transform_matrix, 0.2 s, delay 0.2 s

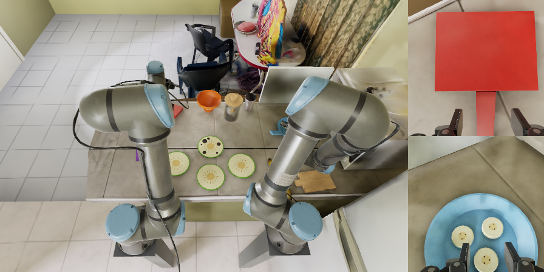R 516 -446 51, 55 -32 -77, -50 -87 0, 42. L 610 250 61, 1 0 -100, -40 -92 0, 56. Camera -191 47 997, 57 -2 -82, -1 -100 1
right matrix: 0.665 -0.501 0.554 0.516 -0.385 -0.866 -0.321 -0.446 0.640 0.000 -0.769 0.051; gripper: 0.042
left matrix: 0.918 -0.396 0.007 0.610 -0.396 -0.918 -0.001 0.250 0.007 -0.002 -1.000 0.061; gripper: 0.056

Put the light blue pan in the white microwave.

right matrix: 0.648 -0.567 0.509 0.514 -0.442 -0.824 -0.356 -0.432 0.621 0.006 -0.784 0.052
left matrix: 0.918 -0.396 0.008 0.610 -0.396 -0.918 -0.001 0.250 0.008 -0.002 -1.000 0.061
